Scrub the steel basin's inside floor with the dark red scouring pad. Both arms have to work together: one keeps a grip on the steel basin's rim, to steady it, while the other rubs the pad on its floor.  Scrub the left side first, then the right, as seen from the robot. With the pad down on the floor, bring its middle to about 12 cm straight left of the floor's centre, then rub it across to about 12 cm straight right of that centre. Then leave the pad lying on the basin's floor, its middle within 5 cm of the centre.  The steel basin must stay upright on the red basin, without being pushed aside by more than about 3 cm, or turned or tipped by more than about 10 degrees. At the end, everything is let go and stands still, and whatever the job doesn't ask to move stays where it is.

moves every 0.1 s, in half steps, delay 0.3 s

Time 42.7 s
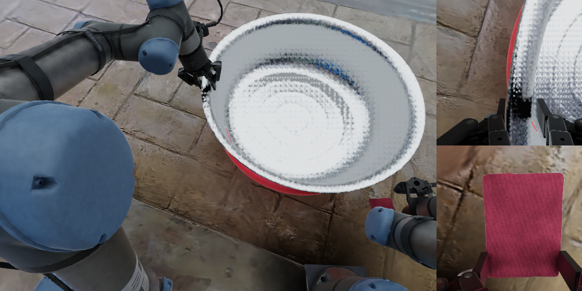C564 R629697277500600500600500505072 L488659382526597499596474496035

R519354476
R507352493497502500490
R497352503
R476362532494502500490
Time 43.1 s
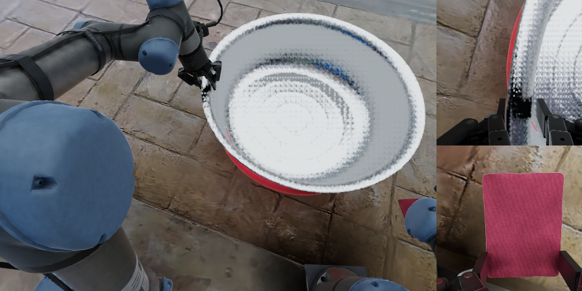C564 R634667271500600500600500505072 L488659382526597499596474496035

R460372550496502499490
R438398578494502500490
R426416592496502499490
R414444605494502500490
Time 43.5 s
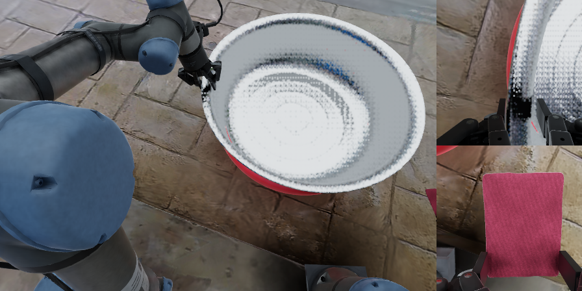C564 R631645275500600497600500503072 L488659382526597499596474496035

R410460610
R405484611494504500490
R403496611
R403512611494502500490
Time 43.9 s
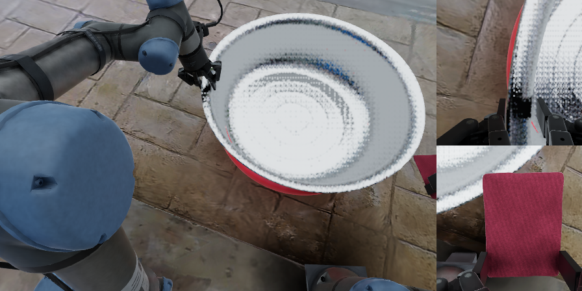C564 R616633293500600494600500502072 L488659382526597499596474496035

R403520611494502500490
R402530609494502500490
R404536607494504500490
R405546606
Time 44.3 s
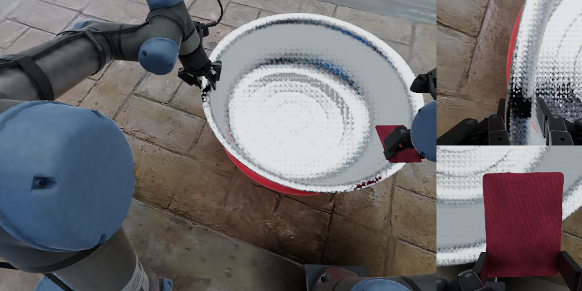C564 R599634313500600490600500500072 L488659382526597499596474496035

R406552604494502500490
R408558600494502500490
R409560601494502500490
R412570598494502500490
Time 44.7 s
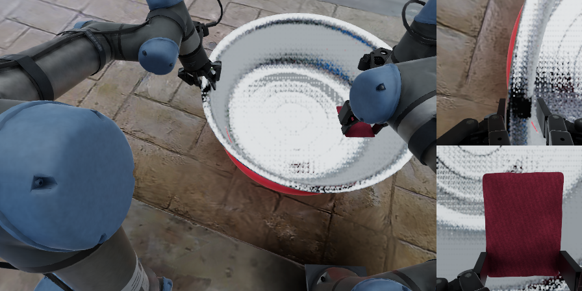C564 R582642332500599487600500499072 L488659382526597499596474496035

R413574597494502500490
R417586589494502500490
R421592585494502500490
R430606575
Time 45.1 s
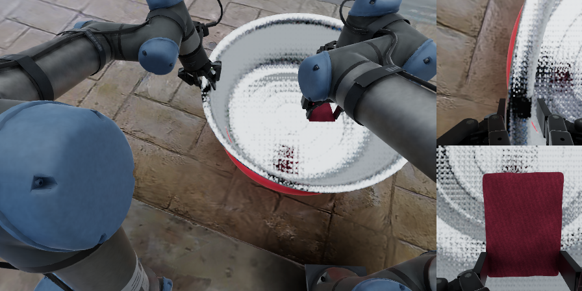C564 R566654350500599483600500497072 L488659382526597499596474496035

R439614568
R453618552
R464614540
R478598521
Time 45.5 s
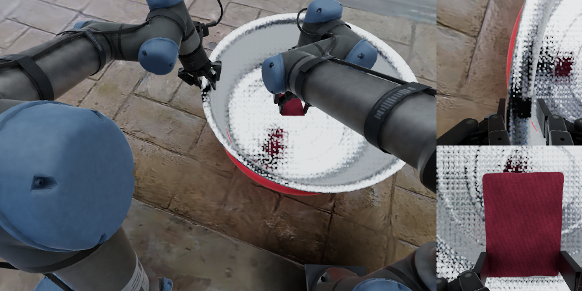C564 R553673365499598481600500496072 L488659382526597499596474496035

R485584514
R493560505
R496546502
R499526499
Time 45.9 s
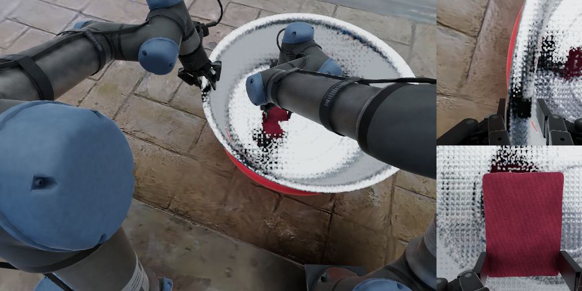C564 R548691370499598481600500496072 L488659382526597499596474496035

R499518499
R500508497
R500506497
hold
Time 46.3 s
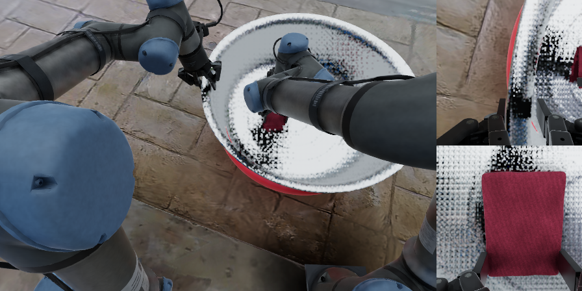C564 R548697371499598481600500496071 L488659382526597499596474496035

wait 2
R480502498497502500490
R460502499494502500490
R445500502
R446500503494500500490
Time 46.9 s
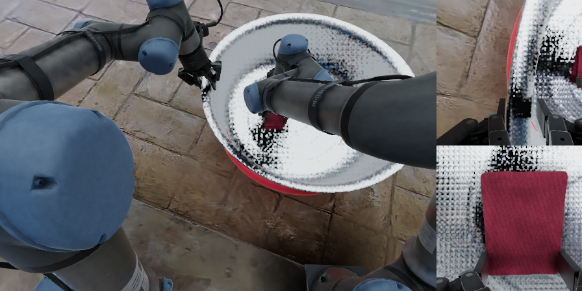C564 R547698370499598481600500496070 L488659382526597499596474496035

R455500502
R465500503494500500490
R490498502494500500490
R508498500493500502490
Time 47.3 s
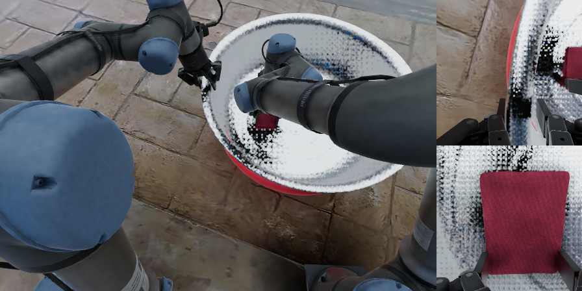C564 R538698370499597477600500496070 L488659382526597499596474496035

R534498498494500500490
R547500499494500500490
R562498499493500499490
R569498501494500500490
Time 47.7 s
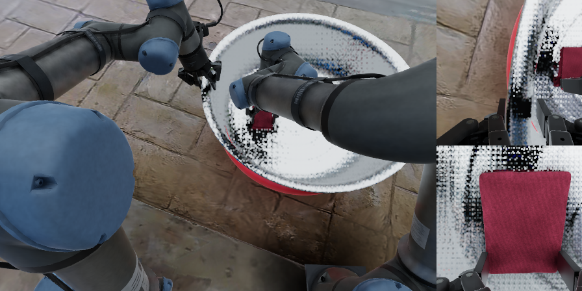C564 R538698370498596474600500496070 L488659382526597499596474496035

R574498499494500500490
R576500499494500500490
R576498496492500500490
R576498499494500500490
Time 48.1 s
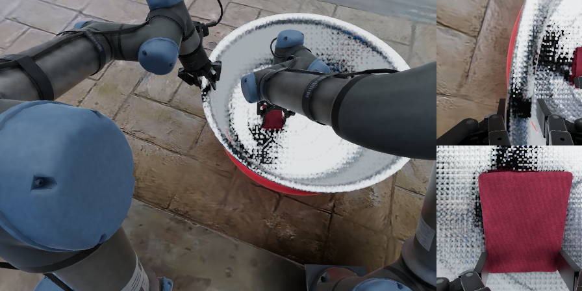C564 R550698370499595470600500496070 L488659382526597499596474496035

R576498499494500500490
R576498499494500500490
R576498499492500500490
R575500497494500500490
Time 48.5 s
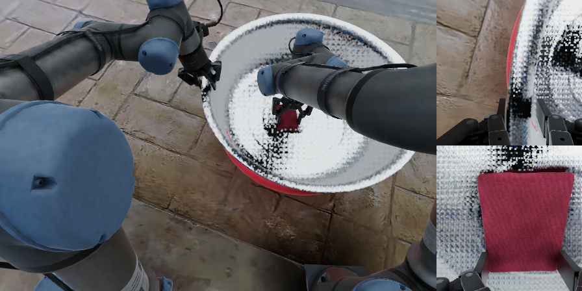C564 R563698369498594466600500496070 L488659382526597499596474496035

R576500499494500500490
R576500499494500500490
R576498499493500499490
R576498499494500500490
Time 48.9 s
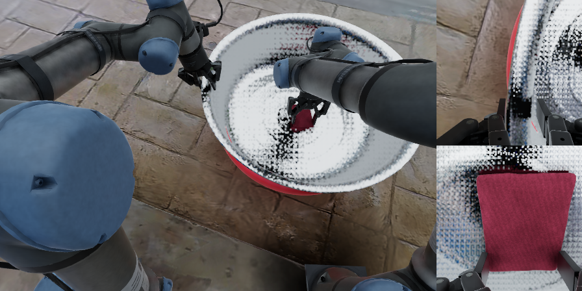C564 R577697369498593462600500496070 L488659382526597499596474496035

R569498498494500500490
R561500498493500502490
R542500498493500499490
R531500501494500500490
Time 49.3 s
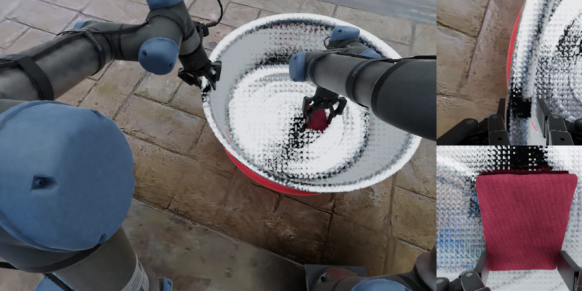C564 R591697368498591458600500496070 L488659382526597499596474496035

R499498501494500500490
R476498503
R441498503
R427500504497500500490
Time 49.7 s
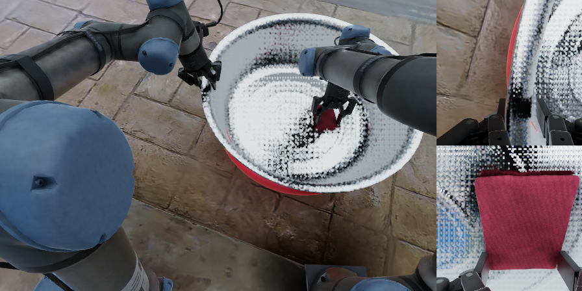C564 R596697368498589455600500496070 L488659382526597499596474496035

R411500503
R407498505496500499490
R411498506
R418498504497500500490
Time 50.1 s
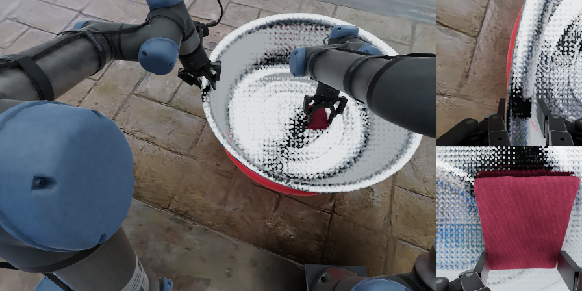C564 R584697368498588453600500496070 L488659382526597499596474496035

R438500503496500502490
R451500504
R476500503
R489498501
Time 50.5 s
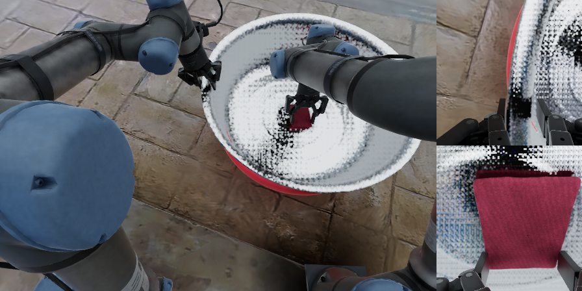C564 R569697369498587451600500496071 L488659382526597499596474496035

hold
hold
R499498501500500500516 L499500499500500500540
R499498501500500500517 L499500499500500500540
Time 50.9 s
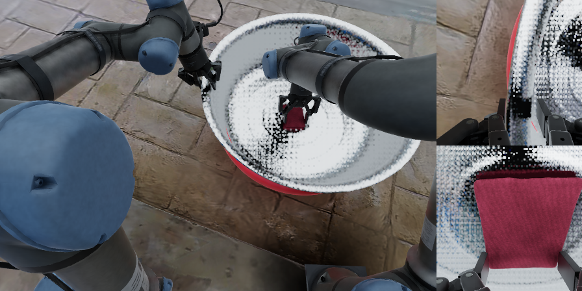C564 R566697369498587450600500496071 L488659382526597499596474496035

R499498501500500500517 L499500499500500500540
R500498500500500500511 L500498500500500500540
R500482500 L500494500500500500531
R500468500 L499492501500500500518
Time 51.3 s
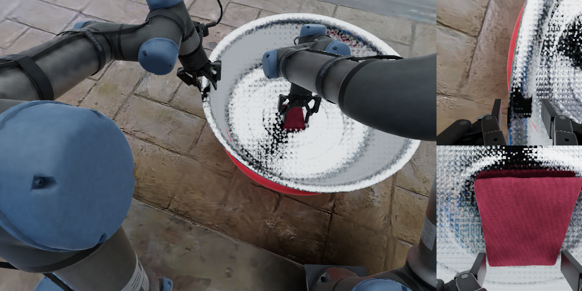C564 R566697369498587450600500496087 L488659382526597499596474496057

R500436503508500500500 L494474500500500500505
R500416503517500499500 L490458502
R500386503525500499500 L485438502
R501374501528500498500 L482430502
